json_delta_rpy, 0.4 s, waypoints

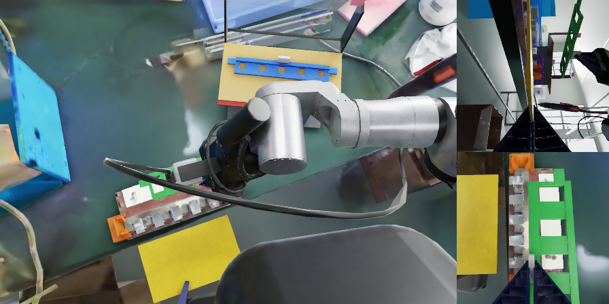R 289 69 144, -8 52 -85, 99 17 1, 6. L 88 140 22, 94 -34 0, 1 0 100, 3. Camera 152 36 919, 24 -4 -97, -15 -99 0

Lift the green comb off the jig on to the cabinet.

{"right": {"position": {"x": 0.2, "y": 0.2, "z": 0.2}, "rotation": {"roll": 0.1, "pitch": 0.0, "yaw": 0.0}, "grip": 0.00}, "left": {"position": {"x": 14.2, "y": 3.7, "z": -0.8}, "rotation": {"roll": 0.0, "pitch": -0.2, "yaw": 0.0}, "grip": 0.00}}
